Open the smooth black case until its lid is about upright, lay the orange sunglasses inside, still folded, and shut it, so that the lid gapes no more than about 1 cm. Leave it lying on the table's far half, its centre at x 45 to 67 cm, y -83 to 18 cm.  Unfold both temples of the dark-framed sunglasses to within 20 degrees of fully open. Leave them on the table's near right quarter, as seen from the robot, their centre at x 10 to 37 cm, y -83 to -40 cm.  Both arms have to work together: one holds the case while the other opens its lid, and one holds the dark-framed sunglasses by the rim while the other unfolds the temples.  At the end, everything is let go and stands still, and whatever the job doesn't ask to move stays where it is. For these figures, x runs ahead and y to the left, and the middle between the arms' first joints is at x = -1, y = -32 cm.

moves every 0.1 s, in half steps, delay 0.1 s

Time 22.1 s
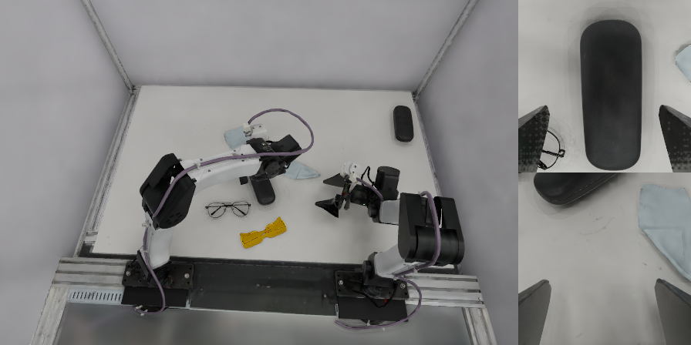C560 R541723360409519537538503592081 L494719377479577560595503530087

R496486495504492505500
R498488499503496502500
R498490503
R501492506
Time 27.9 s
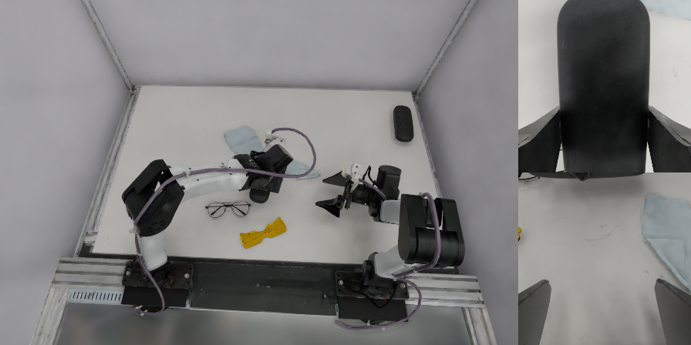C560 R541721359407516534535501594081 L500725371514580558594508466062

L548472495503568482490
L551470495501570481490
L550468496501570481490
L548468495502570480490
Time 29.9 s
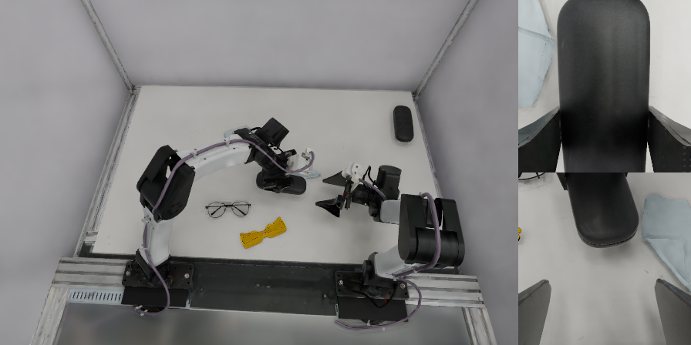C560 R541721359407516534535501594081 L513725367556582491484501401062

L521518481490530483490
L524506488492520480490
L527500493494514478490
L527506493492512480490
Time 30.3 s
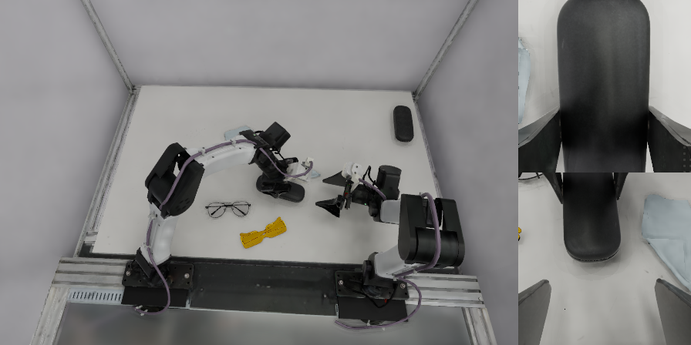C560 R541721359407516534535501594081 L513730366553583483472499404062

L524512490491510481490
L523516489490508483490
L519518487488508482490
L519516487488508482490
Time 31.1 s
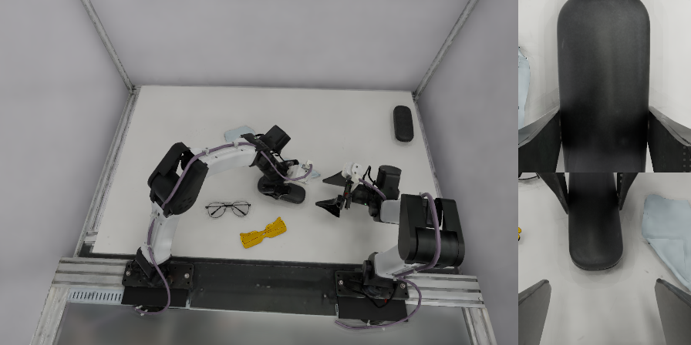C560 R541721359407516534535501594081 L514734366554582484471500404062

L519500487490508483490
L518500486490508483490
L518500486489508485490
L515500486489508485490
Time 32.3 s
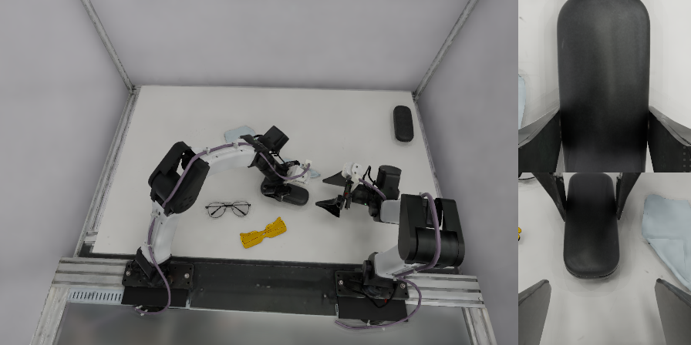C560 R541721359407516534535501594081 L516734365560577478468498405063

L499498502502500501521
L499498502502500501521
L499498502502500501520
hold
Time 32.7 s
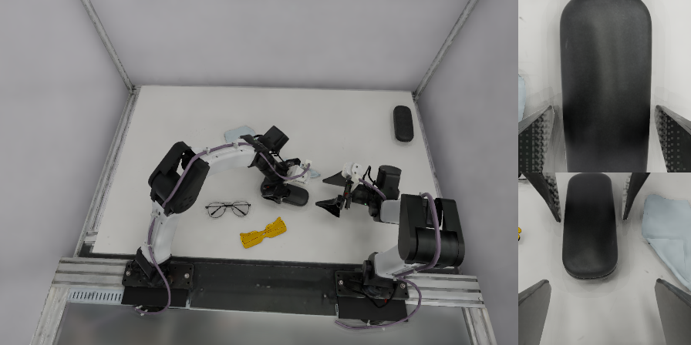C560 R541721359407516534535501594081 L516734365560577478468498405081

hold
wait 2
L499470502
L499446502
L500442503
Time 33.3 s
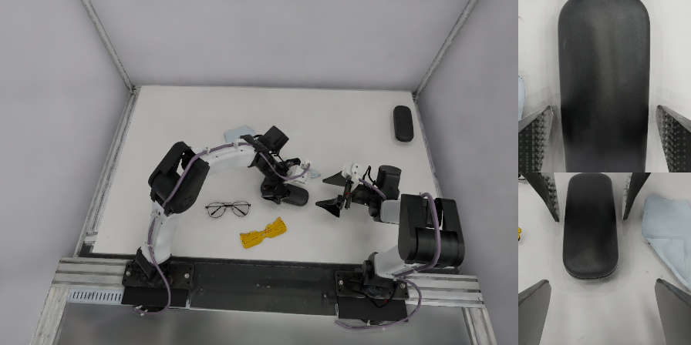C560 R541721359407516534535501594081 L516734364559577477468497405082

R486512502500490503500 L498432506506500502500
R475520504502484504500 L489434505508500503500
R468526507502478504500 L484432506511500505500
R471508509508480503500 L487438508512500504500
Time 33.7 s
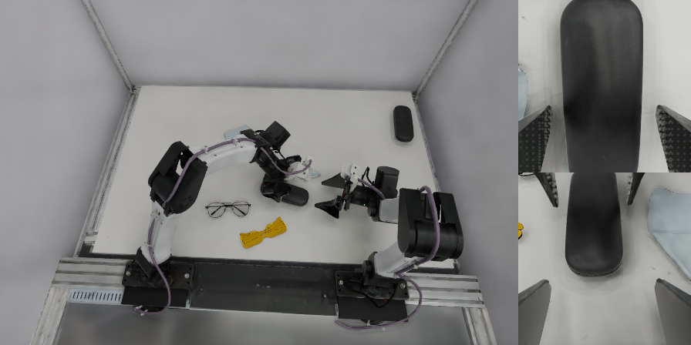C560 R539724359407516532533506594081 L515730364558578476468495405082

R476494517515482503500 L486450509514500505500
R478492516516484504500 L485464511515500506500
R476500512514482505500 L480474510516498509500
R476500512512482504500 L482476512516500509500
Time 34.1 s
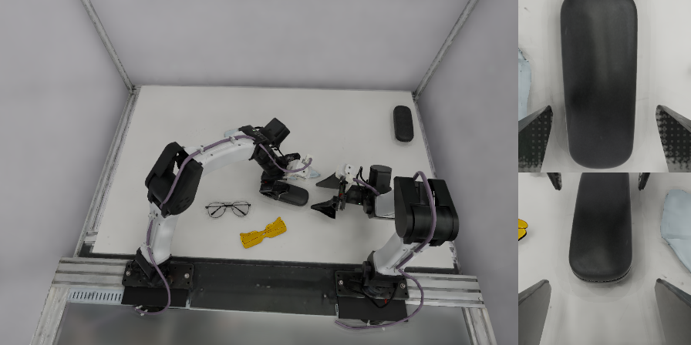C560 R536727359405515526527506596081 L514727365555580478468496405082

R478496514515484503500 L482474512517500507500
R478496514515484503500 L482474512517500507500
R479500509512484504500 L482474512517500507500
R484498508510488503500 L484474508514500505500
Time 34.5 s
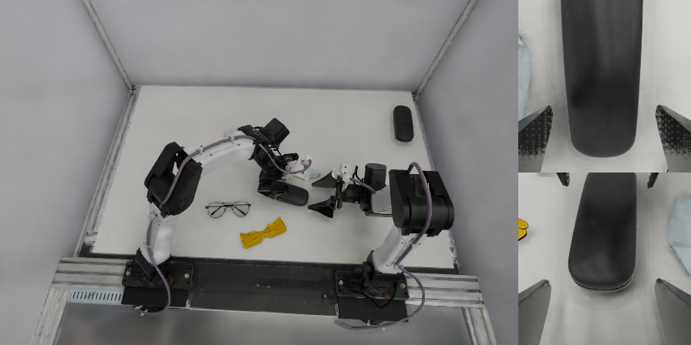C560 R534728360403514521521506598081 L511727366552584481468498405082

R489492509512490504500 L489476505510500503500
R491490506510492503500 L492476501509500501500
R491492506509492501500 L493476503507500500500
R493492507509494501500 L494476501507500500500
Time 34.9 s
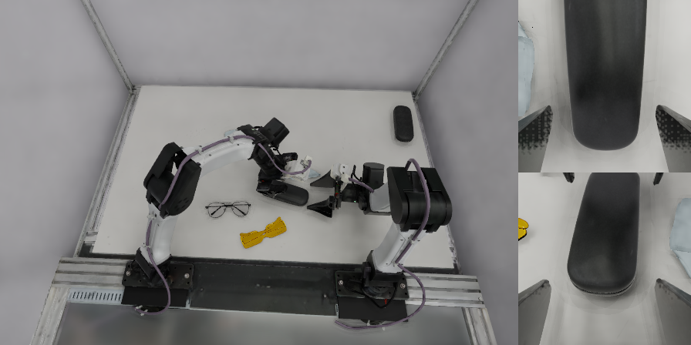C560 R533728360403513519519504598081 L511727367550585483468499405082

R491492506509494501500 L494476501507500500500
R493494503506496502500 L494478501507500500500
R496496502 L497486500
R499496504
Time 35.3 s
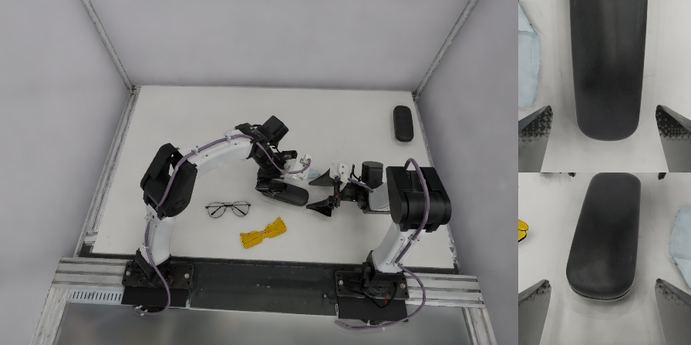C560 R532728360402512517517502598081 L510724367551585485469502405082

R500498503 L498508496
L498510496
L500510497
L500510497
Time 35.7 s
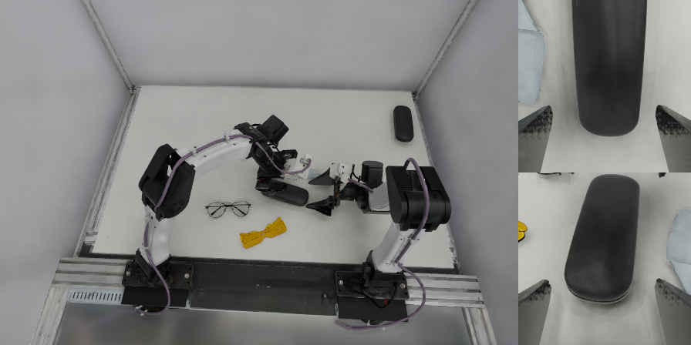C560 R532727361402512517517500599081 L510723367551585486468504405082

L500510497
L500510497
L498508499
L498508499
L500506500
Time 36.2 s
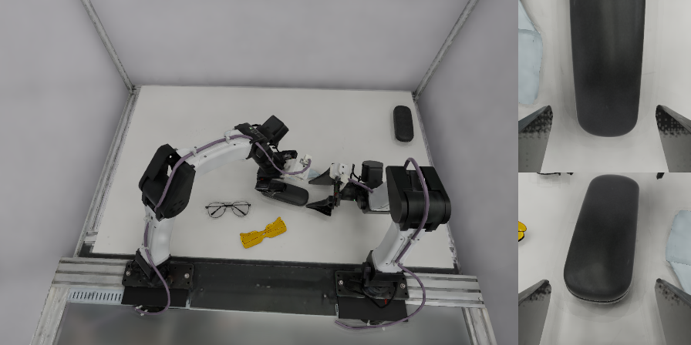C560 R532727361402512517517499599081 L510723367550585486468503405082

L500506500
L502504501
L500504500
R491514499 L502504501
R485524497497498500500 L502504501
R481532496 L502504501
R482530494
R487522498
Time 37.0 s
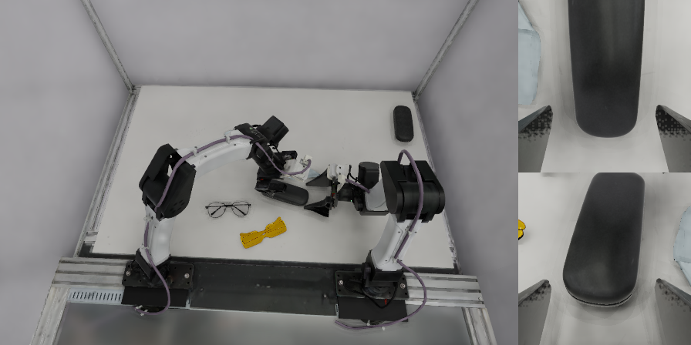C560 R530731360402511514515502599081 L510724367550585486468503405082

R490520497504504498500
R491518499505504496500
R494514498502504497500
R497514500502504497500
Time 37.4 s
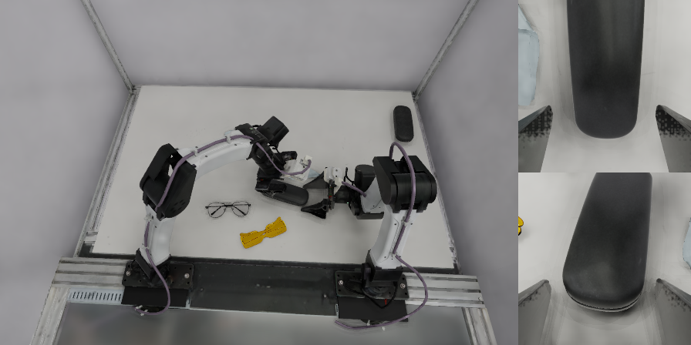C560 R528734360401510513514502599081 L510724367550586485468502405082

R497518500502504497500
R498518499501504496500
R498514499501504496500
R500506500502506497500
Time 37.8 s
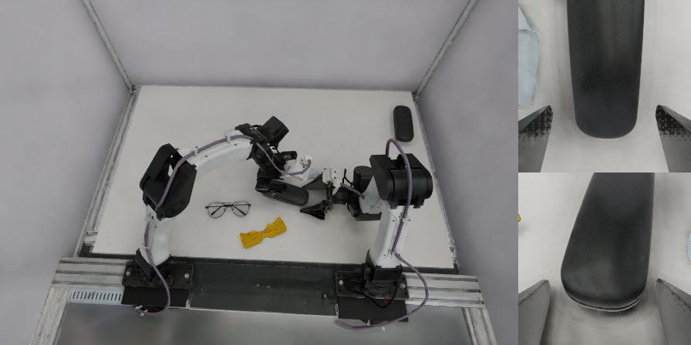C560 R528735360401511513514502599081 L510724367550586485468502405082

R500504503502506497500
R500504500
R500506497
R501506496
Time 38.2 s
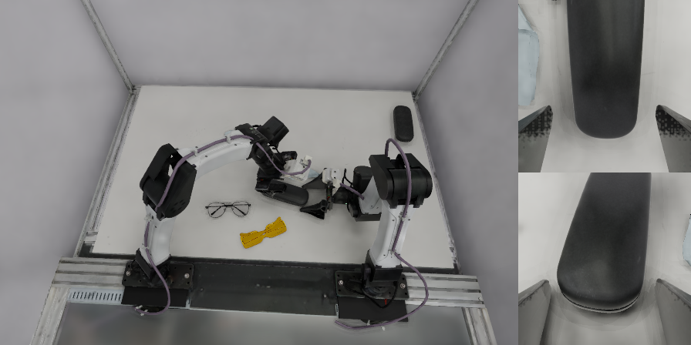C560 R528735361402511514515500599081 L510724367550586485468502405082

R501504498
hold
hold
R500504500
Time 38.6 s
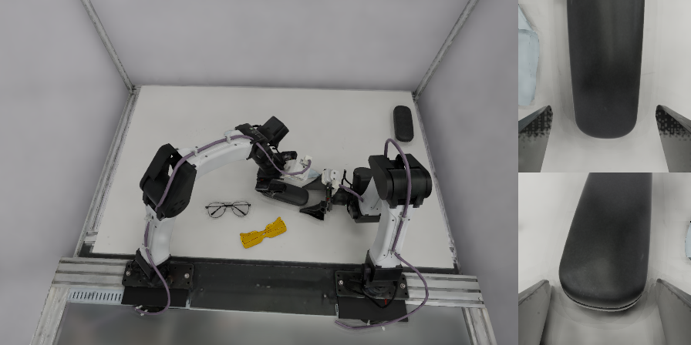C560 R528736360402512516516500599081 L510724367550586485468502405082

R501508498
R501508498
R501508498
R500506497497498500460
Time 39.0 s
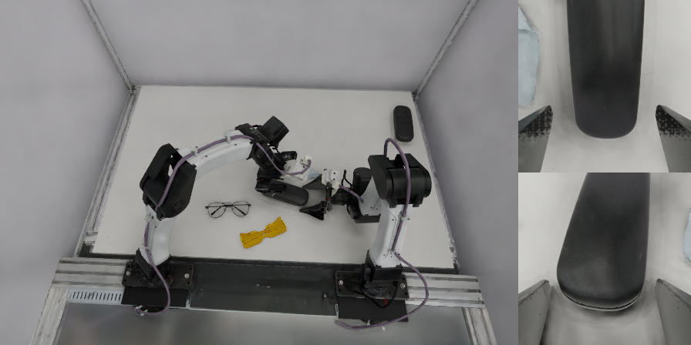C560 R528736361402512516516499599081 L510724367550586485468502405082

R501506496496498499460
R501506496496500499460
R500506497496500499460
R501506498496500499460
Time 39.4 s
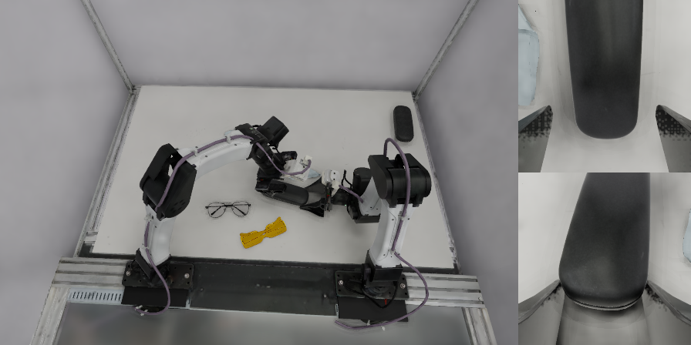C560 R528736361402512516516499599060 L510724367550586485468502405082

R500506497496500499460
R501506498
R501506498
R501506498
R501506498
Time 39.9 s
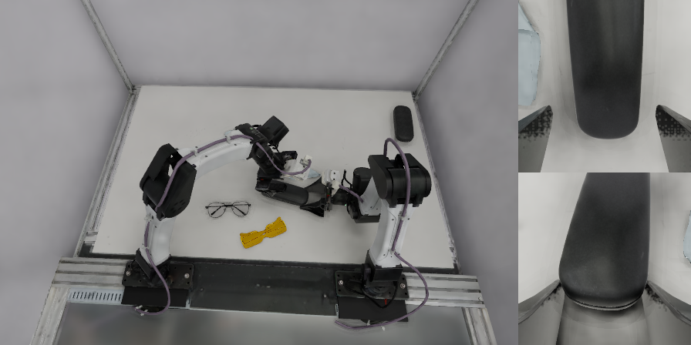C560 R528736361402511516516499599060 L510724367550585486468503405082

R501504498
R501504498
R501504498
R501504498
R501504498
R501504498
R501504498
R501504498
R501504498
R501504498 L503514500500498500492
R501504498 L505526496500498500492
R501504498 L506534495500496500494
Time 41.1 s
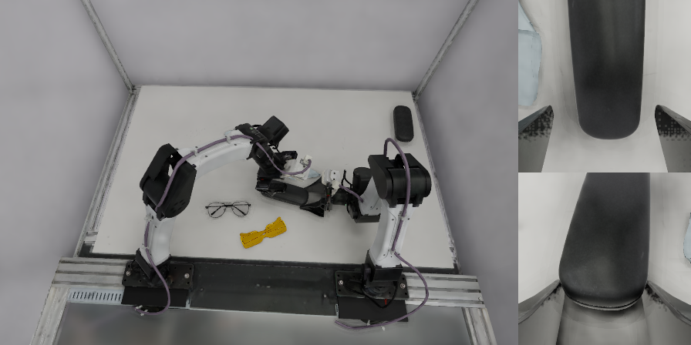C560 R528736360402511515515499599060 L510724367550585486468503405078

R501504498 L503540490
R501504498 L496546485495496504500
R501504498 L493544485494494505500
R501506498 L491544486495494506500
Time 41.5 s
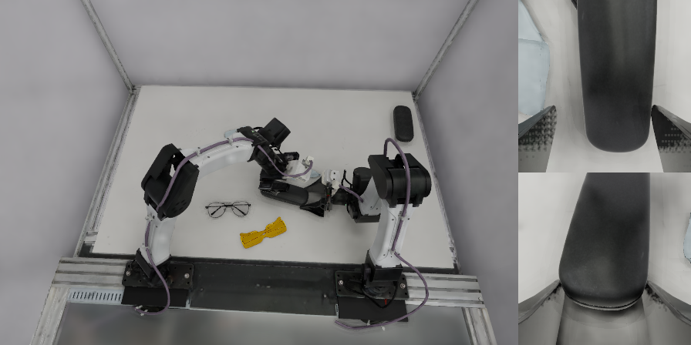C560 R528736360402511515515499599060 L512725368552584488469506405075

R501504498 L489542487495496506500
R501504498 L488542486495496506500
R501504498 L487538488495496506500
R501504498 L485534487495496506500
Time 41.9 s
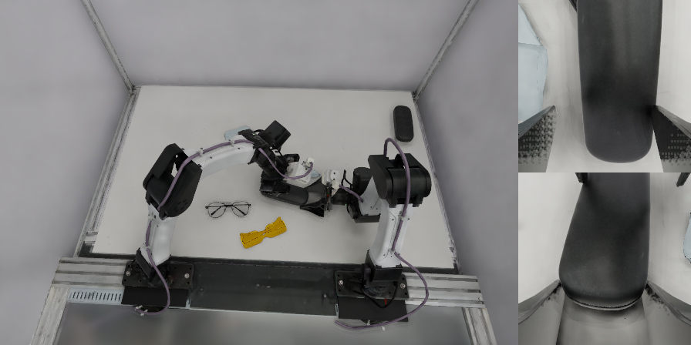C560 R528736360402511515515499599060 L513729368553584488470506405075

R501504498 L485528487495498506500
R501504498 L485528487495498506500
R501504498 L485526487495498506500
R501504498 L485526487495498506500
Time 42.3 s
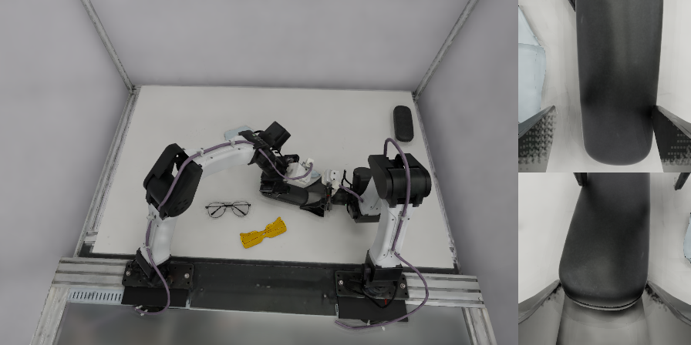C560 R528736360402511515515499599060 L513729368553584488470505405075

R501504498 L487524488497498508500
R501504498 L487522491498498506500
R501504498 L490516493498498506500
R501504498 L492508497
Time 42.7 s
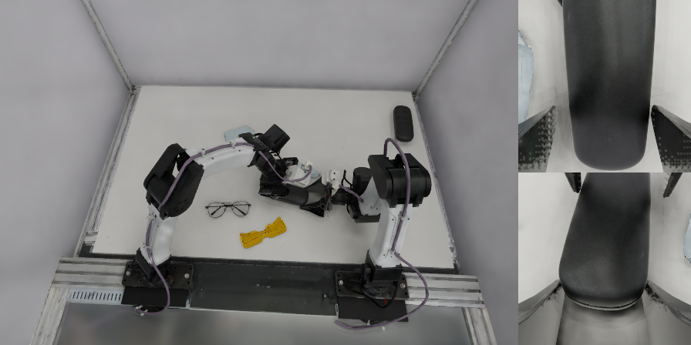C560 R528736360402511515515499599060 L512732366552584487470503405075

R501504498
R501504498
R501504498
R501504498
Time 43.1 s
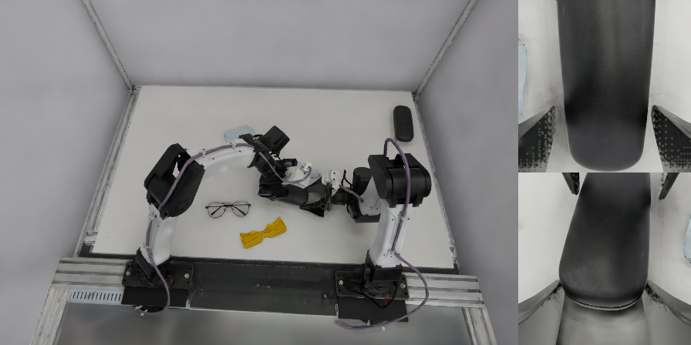C560 R528736360402511515515499599060 L511733366551585487471503404075

R501504498
R501504498 L500498500500500500460
R501504498 L500498500500500500460
R501504498 L500498500500500500460
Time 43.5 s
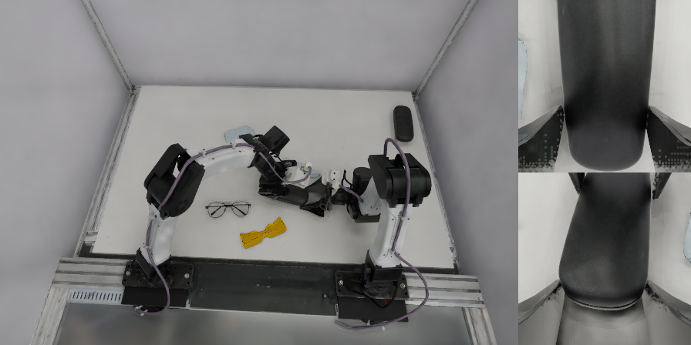C560 R528736361402511515515499599060 L511733366550585487471503404063

R501504498 L502496501501502498460
R501504498 L502496501501502498460
R501504498 L502498501501502498460
R501504498
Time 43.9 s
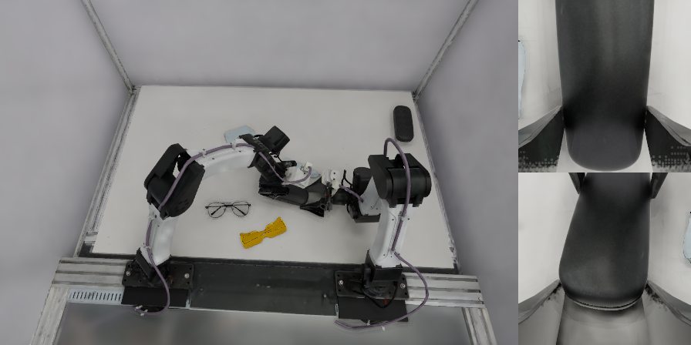C560 R528736361402511515515499599060 L511733366550585487471502404062

R501504498
R501504498
R501504498
R501504498
R501504498
R501504498
R501504498
R501504498
R501504498
R501504498
R501504498
R501504498
R501504498 L501494498516500494490
R501504498 L500490497533500489490
R501504498 L499486494548500485490
R501504498 L499484494555500485490
R501506498 L499486494555500485490
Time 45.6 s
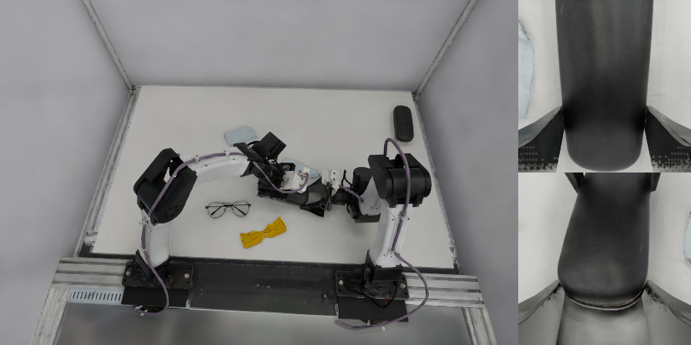C560 R528736361402511515515499599060 L511732366556583499472518406062

R501504498 L497486493555500485490
R501504498 L497488490555500485490
R501504498 L497488490557500486490
R501504498 L497490490557498486490
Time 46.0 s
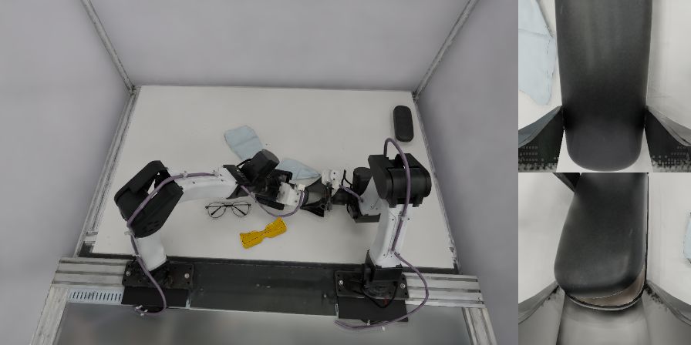C560 R528736361402511515515499599060 L510730364563575522474546415062

R501504498 L497492490557498486490
R501504498 L497492488557498486490
R501504498 L497494488557500486490
R501504498 L497496488557500486490
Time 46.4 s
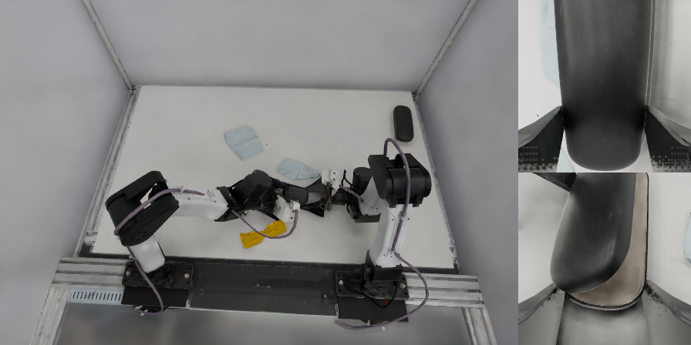C560 R528736361402511515515499599060 L510729362568561541479569431062

R501504498 L497496488557500486490
R502504501 L498498489557500486490
R502504501 L498498489558500485490
R502504501 L499500492543500492490
